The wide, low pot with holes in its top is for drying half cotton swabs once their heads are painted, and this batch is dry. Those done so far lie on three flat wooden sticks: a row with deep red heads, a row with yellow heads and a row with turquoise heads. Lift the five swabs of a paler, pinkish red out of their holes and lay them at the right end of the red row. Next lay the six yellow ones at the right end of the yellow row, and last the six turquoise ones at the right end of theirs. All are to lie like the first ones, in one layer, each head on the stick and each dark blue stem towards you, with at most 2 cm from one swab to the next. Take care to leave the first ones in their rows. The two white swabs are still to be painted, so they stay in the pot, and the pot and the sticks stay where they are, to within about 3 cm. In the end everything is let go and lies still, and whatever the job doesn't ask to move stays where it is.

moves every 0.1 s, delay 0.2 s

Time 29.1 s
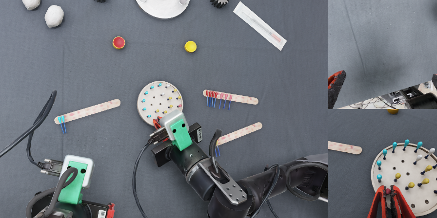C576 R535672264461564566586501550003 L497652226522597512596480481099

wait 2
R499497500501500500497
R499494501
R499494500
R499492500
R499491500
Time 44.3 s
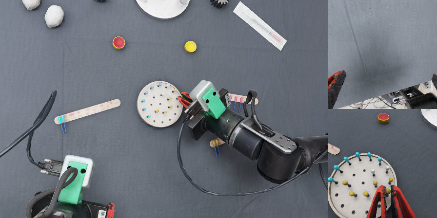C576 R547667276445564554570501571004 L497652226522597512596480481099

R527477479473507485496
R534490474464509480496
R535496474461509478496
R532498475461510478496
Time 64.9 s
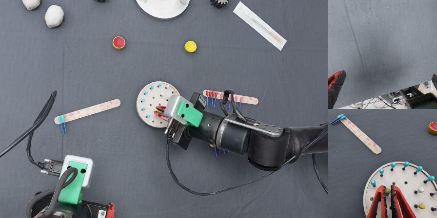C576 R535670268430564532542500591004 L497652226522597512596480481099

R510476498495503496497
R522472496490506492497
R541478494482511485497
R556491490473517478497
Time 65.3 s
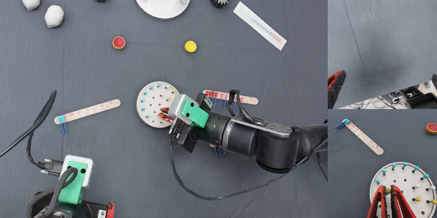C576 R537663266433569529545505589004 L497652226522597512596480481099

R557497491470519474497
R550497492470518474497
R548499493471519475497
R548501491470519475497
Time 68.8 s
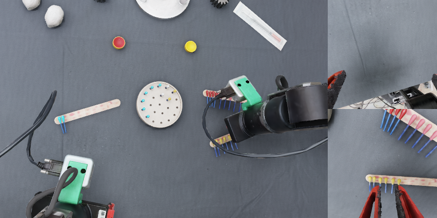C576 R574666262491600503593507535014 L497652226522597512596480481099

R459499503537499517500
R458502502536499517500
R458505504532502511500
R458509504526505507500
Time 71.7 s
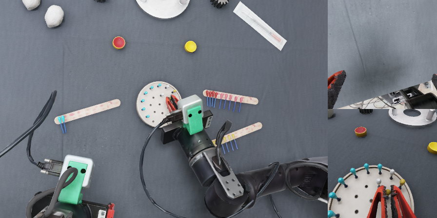C576 R542671276469549581594501535004 L497652226522597512596480481099

R500490500
R499487500
R499484500
R509478497495497499497
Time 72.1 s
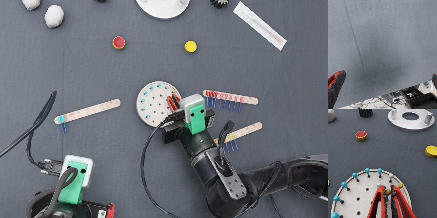C576 R543668276470549581594501534004 L497652226522597512596480481099

R518473492490494499497
R540480489479495495497
R557493483467498490497
R560496485463499486497
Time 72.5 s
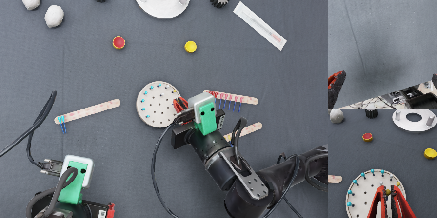C576 R545661272465561572592506539004 L497652226522597512596480481099

R556497488463500484497
R554499487463499486497
R554501486462498488497
R551511487468500489497
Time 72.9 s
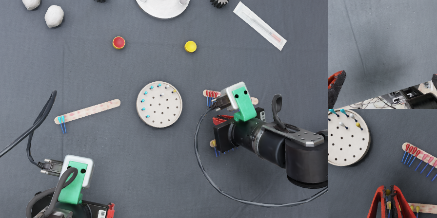C576 R567662263480595526592509538004 L497652226522597512596480481099

R545520488474500491497
R523525490484500495497
R506526495492501498497
R498519497497499500497
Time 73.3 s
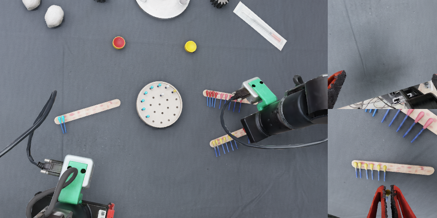C576 R585667259494599484593512536004 L497652226522597512596480481099

R497512497
R499506498
R499503498
R499501498
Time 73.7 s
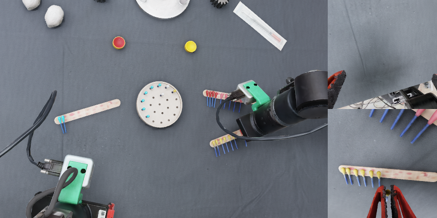C576 R586673258495598480593512534004 L497652226522597512596480481099

R499501498
R499501498
R499501498
R500501498
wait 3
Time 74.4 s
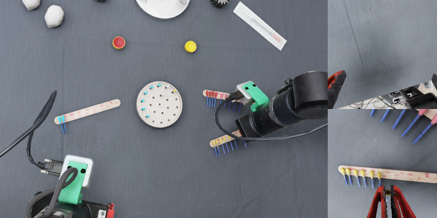C576 R586674257495598479593512535004 L497652226522597512596480481099

R500505499
R500509499
R500511499
R500510500
R500507500
R499504500
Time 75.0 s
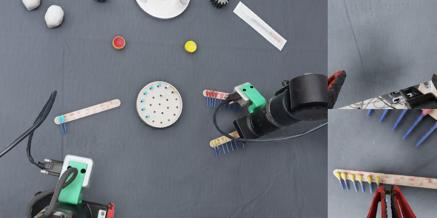C576 R586677257495598479593512535004 L497652226522597512596480481099

R499502500500500500514
R499501500500500500510
R499500500500500500505
hold
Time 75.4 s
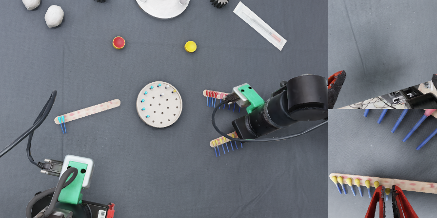C576 R586678257495598479593512535010 L497652226522597512596480481099

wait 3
R501491500
R503482501
R490469508512500503500
R477461515523501506500
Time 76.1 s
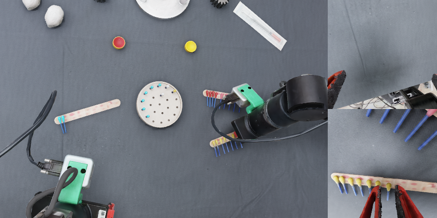C576 R585677257495598479593513536013 L497652226522597512596480481099

R460470518533499510500
R450483521539498512500
R444492516539497513500
R442496513539497513500
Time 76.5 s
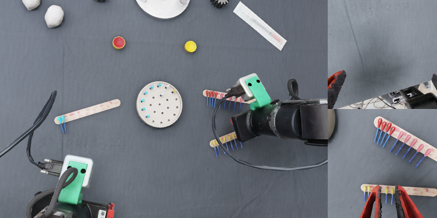C576 R575664266485597518593507537013 L497652226522597512596480481099

R446501513531498511500
R449507511524498509500
R466512513515500505500
R481518508505500502500
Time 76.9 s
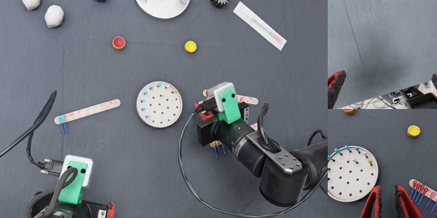C576 R554662274469571563591502542013 L497652226522597512596480481099

R491514506
R498509506
R499504502
hold
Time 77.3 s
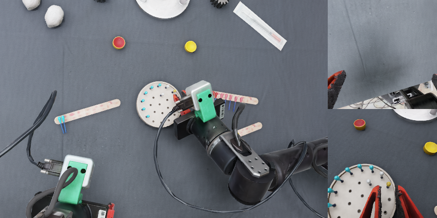C576 R546667277467564569590501543013 L497652226522597512596480481099

hold
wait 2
R499504502
R498507504
R498509505
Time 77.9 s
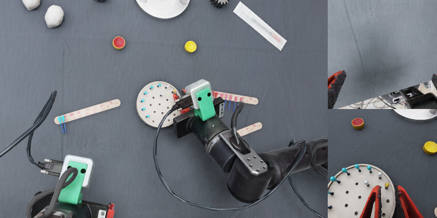C576 R546668278467564569590501543013 L497652226522597512596480481099

R497508504
R498505502
R498503501
R499501501500500500487
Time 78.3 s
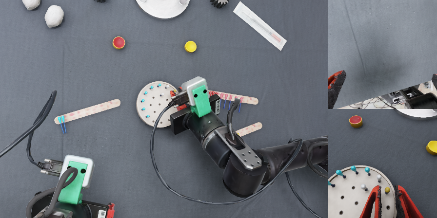C576 R546671279467564569591501542013 L497652226522597512596480481099

R500501500500500500487
hold
hold
hold
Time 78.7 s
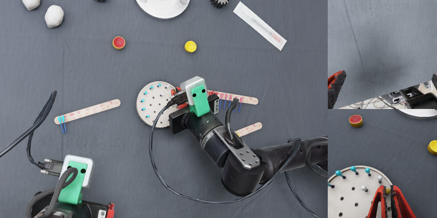C576 R545672280467564569591501542004 L497652226522597512596480481099

hold
R501498501
R503496502
R502493502
R501491501
R500490501
R500490501
R500486501
R500482501
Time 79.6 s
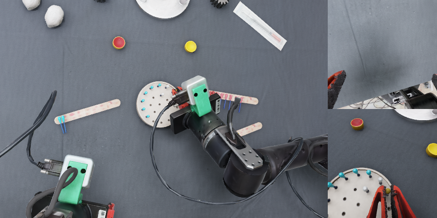C576 R545669280467564569590501543004 L497652226522597512596480481099

R508476497496500499497
R516472493491501497497
R536479486478500493497
R551489479467499490497
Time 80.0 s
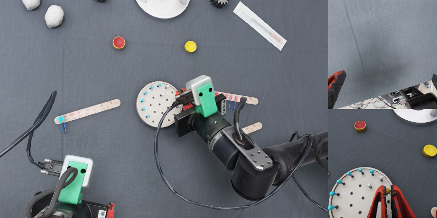C576 R547663277468569565590502543004 L497652226522597512596480481099

R559493483464501487497
R557496486463502486497
R554500485462501486497
R553502483462501486497
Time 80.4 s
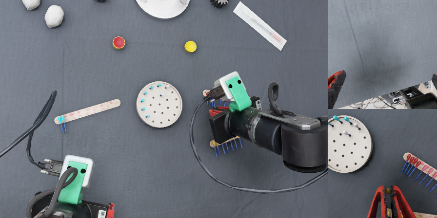C576 R565661267481595523590508543004 L497652226522597512596480481099

R547511483468502489497
R541520484474503491497
R523525489484502494497
R506526495492501497497
